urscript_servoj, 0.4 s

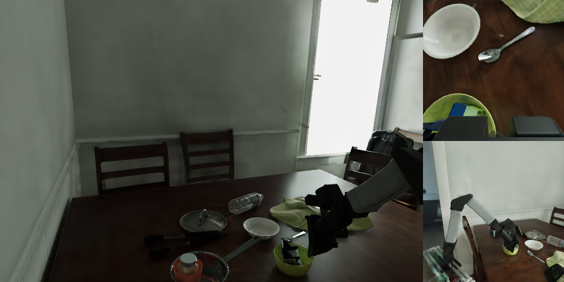R joints -38 106 58 -4 -4 12, 343 -240 44, 53 -33 -78, -70 -69 -19, 2. Camera 119 568 572, 60 -77 -22, -78 -62 3
servoj([-0.6619, 1.8468, 1.0134, -0.0654, -0.0698, 0.2157])
rq_move(249)

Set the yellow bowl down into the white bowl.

servoj([-0.6599, 1.6854, 0.9979, -0.0622, -0.0645, 0.2157])
rq_move(255)
